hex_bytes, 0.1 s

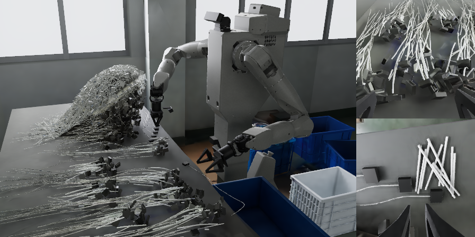R -135 775 2025, -1 100 -1, 23 0 -97, 17. L 112 726 1371, -86 38 -33, -35 2 94, 89. Camera 872, 0 34 94, 100 0 0

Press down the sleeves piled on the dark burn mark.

8107F98BD812804833C9E800800800800800800030
